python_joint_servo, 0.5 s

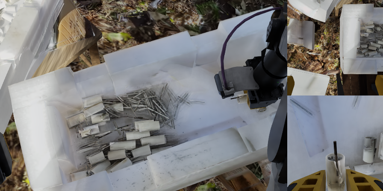R joints -32 124 88 -58 -8 -113, 339 -338 79, 2 15 -99, 99 -16 -1, 20. L joints 13 78 98 -83 7 11, 279 193 377, 47 -1 -88, 0 -100 2, 93. Camera 67 8 887, 40 -14 -91, -33 -94 0
right.servo_j([-0.561, 2.163, 1.544, -1.015, -0.139, -1.978])
right.gripper.move(0.020)
left.servo_j([0.228, 1.358, 1.710, -1.447, 0.118, 0.186])
left.gripper.move(0.093)

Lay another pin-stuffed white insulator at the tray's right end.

right.servo_j([-0.576, 2.206, 1.520, -0.927, -0.146, -2.010])
right.gripper.move(0.013)
